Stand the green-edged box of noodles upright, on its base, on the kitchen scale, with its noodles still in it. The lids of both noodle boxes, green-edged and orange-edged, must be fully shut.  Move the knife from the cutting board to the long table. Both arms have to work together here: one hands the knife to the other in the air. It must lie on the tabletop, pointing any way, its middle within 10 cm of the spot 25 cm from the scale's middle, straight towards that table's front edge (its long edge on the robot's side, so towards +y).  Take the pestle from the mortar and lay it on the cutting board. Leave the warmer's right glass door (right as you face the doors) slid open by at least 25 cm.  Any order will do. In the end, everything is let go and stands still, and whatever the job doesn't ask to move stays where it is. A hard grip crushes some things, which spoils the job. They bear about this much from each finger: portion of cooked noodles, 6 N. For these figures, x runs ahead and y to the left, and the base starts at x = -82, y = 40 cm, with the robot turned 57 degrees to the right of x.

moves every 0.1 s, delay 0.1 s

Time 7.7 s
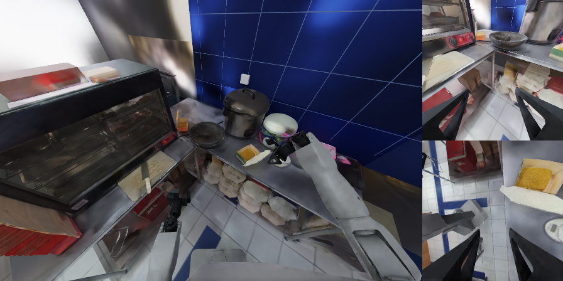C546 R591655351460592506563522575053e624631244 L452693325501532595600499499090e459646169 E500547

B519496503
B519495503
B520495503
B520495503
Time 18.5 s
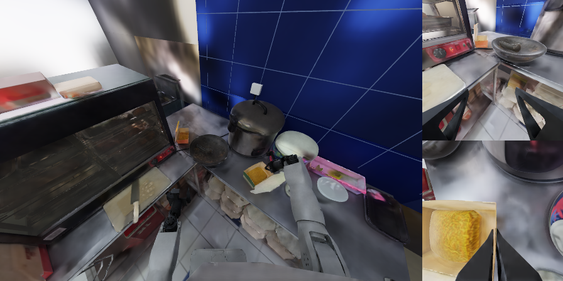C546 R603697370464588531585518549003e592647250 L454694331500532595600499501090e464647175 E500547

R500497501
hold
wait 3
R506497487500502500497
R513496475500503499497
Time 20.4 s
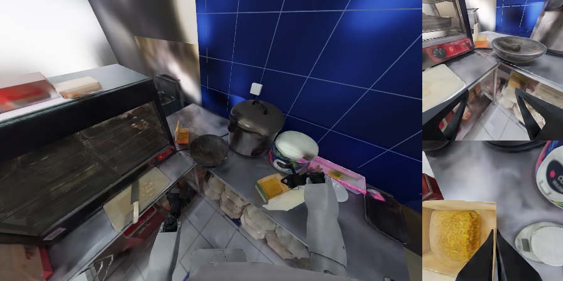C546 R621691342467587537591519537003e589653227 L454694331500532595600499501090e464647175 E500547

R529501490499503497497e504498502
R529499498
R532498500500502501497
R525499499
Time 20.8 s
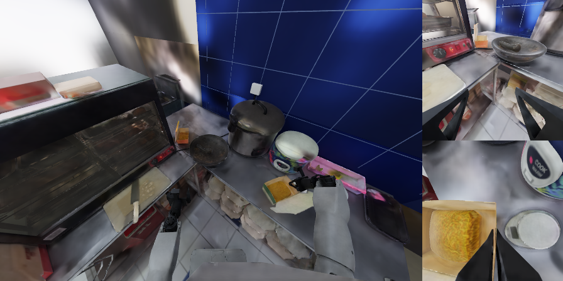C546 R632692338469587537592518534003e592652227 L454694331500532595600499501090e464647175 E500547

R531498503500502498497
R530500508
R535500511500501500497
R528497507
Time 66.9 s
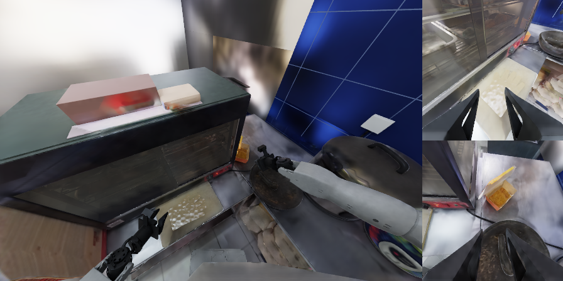C546 R575662361479573565589486544041e655600245 L438671288529551581594499466049e392600149 E500547

R487498527500500501492
R488502530498500500492
R493505537
R491499528e486499525
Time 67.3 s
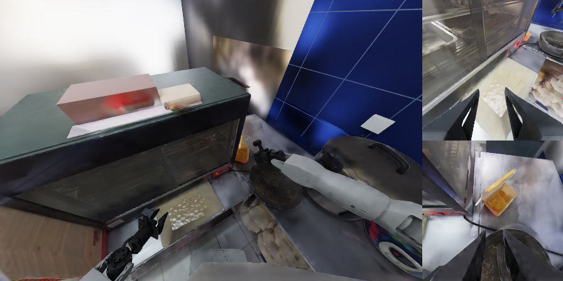C546 R572664372480575563589487544032e649604253 L438671288529551581594499466049e392600149 E500547

R487497528499499501493e486496526
R489499533498499500493
R495499543499501499495
R492497530
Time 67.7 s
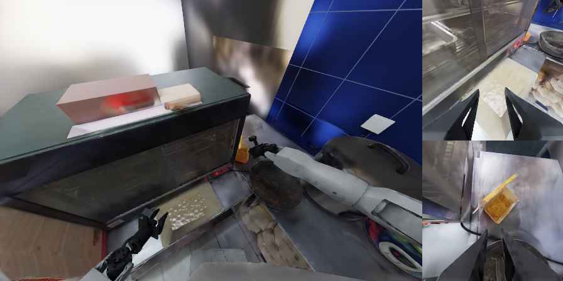C546 R569665384480576562589487544025e642605263 L438671288529551581594499466049e392600149 E500547

R486500526499499500492
R487502530498499499492e479493529
R492505537498500498495e475491533
R490495531
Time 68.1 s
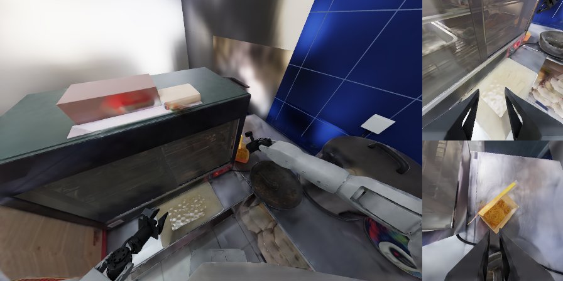C546 R566669394481578559588488545017e634605272 L438671288529551581594499466049e392600149 E500547

R490490534501500501493
R489498534499500500493
R493504538498501499495
R489501527e477489524
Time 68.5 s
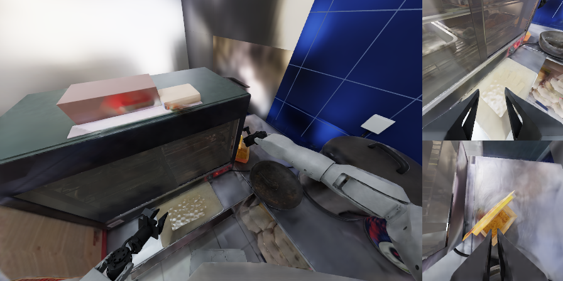C546 R564668408481579559589488544009e625603282 L438671288529551581594499466049e392600149 E500547

R486499527499499500500e475487525
R487497534
R493497542500501498500
R489496529
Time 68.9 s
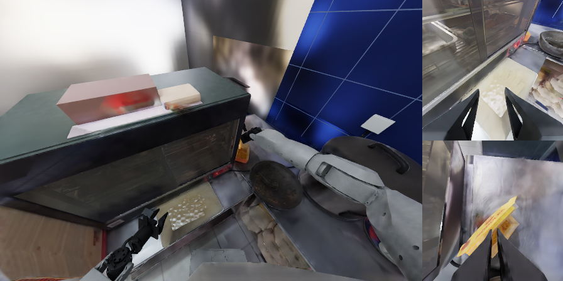C546 R560671419481581556589489545009e613600292 L438671288529551581594499466049e392600149 E500547

R479507520500499500491
R475517517500499501491
R479527517
R479518508
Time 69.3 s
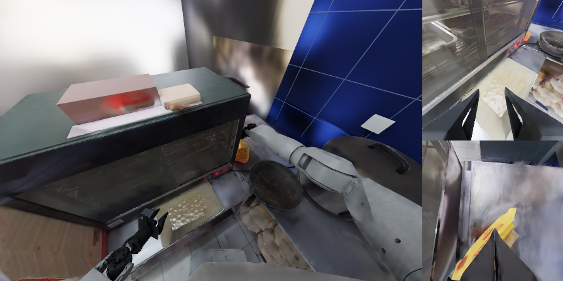C546 R555674428482580557589489545000e600599299 L438671288529551581594499466049e392600149 E500547

R491518500
R504525493
R520525494
R528521486
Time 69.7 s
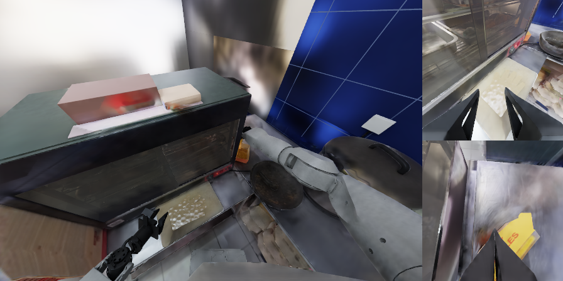C546 R550681429480580557588490546000e591601300 L438671288529551581594499466049e392600149 E500547

R530514481
R531508482
R534513483
R530520481
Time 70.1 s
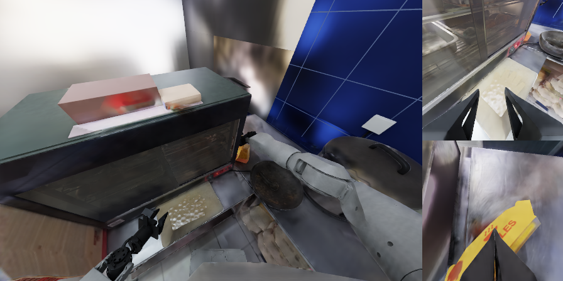C546 R561687423481581556588489546000e600604295 L438671288529551581594499466049e392600149 E500547

R522521481
R519525482
R513524485
R510521487
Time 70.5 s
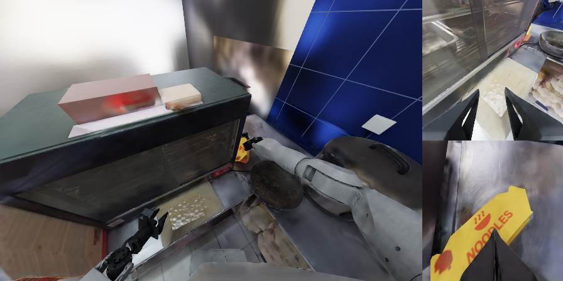C546 R570694417482580557588488545000e607607291 L438671288529551581594499466049e392600149 E500547

R509520489
R507517493
R506514495
R504512495
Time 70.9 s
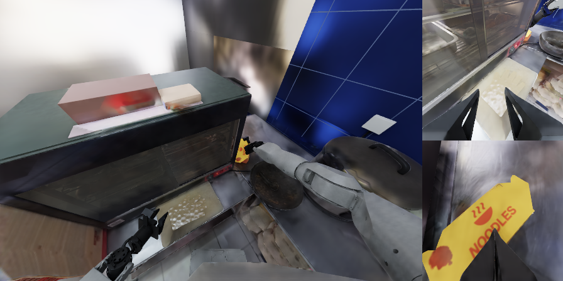C546 R574701414481580556589489545000e607609289 L438671288529551581594499466049e392600149 E500547

R499508496
R498508497
R498508499
R499509499
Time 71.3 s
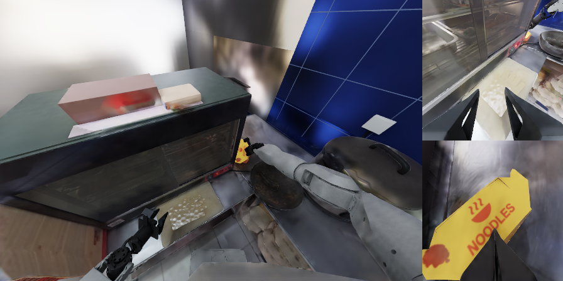C546 R575704413481580556589489545000e606610288 L438671288529551581594499466049e392600149 E500547

R498509498
R498508498
R498505498
R499505497
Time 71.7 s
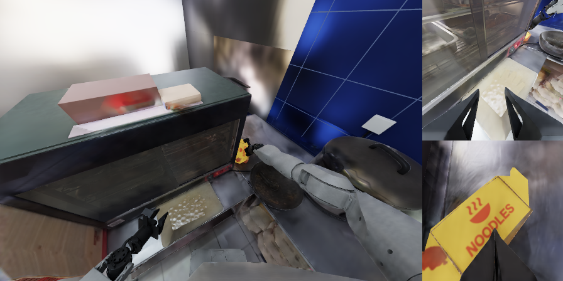C546 R575706414481580557589489545000e604611289 L438671288529551581594499466049e392600149 E500547

R498505496
R498504496
R499505496
R498505496
R499504496
R499504496
R499504496
R498490493
R498475491
R502467484
